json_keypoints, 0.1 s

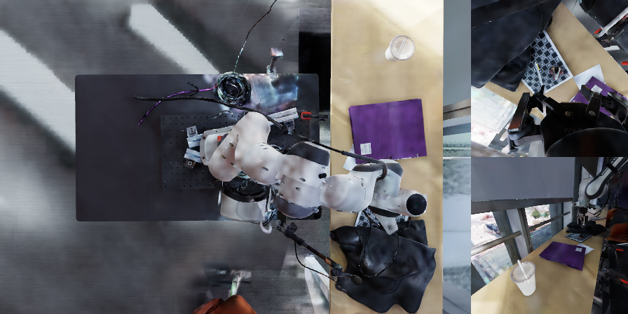R 565 -173 137, 3 0 -100, -63 78 -2, 85. Camera -12 -57 2005, 0 1 -100, 100 2 0
{"arm": {"points": [562.1, -172.8, 257.2, 598.3, -213.4, 138.1, 532.5, -131.9, 136.4]}}

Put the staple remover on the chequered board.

{"arm": {"points": [543.5, -163.0, 291.1, 576.6, -204.0, 171.2, 510.7, -122.5, 171.0]}}
